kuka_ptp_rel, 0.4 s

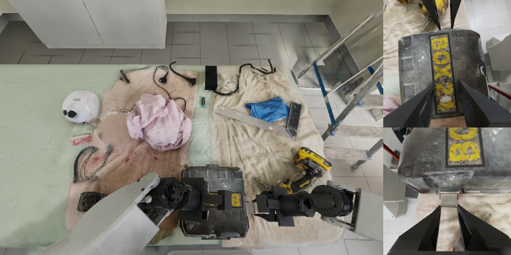R joints -57 -60 101 114 -33 -24 26, 371 -98 46, -1 56 -83, 100 0 -2, 34. L joints 16 48 -47 -118 -10 38 62, 386 66 99, 0 -49 -87, -99 9 -5, 46. Camera 328 111 678, 46 -1 -89, 0 -100 1

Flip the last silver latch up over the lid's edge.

R: PTP_REL {A1 2.31, A2 -0.10, A3 -4.55, A4 1.71, A5 0.48, A6 -2.45, A7 1.32}
R: GRIP(9.6)
L: PTP_REL {A1 -0.17, A2 0.09, A3 0.12, A4 0.19, A5 0.13, A6 0.06, A7 -0.25}
L: GRIP(46.2)
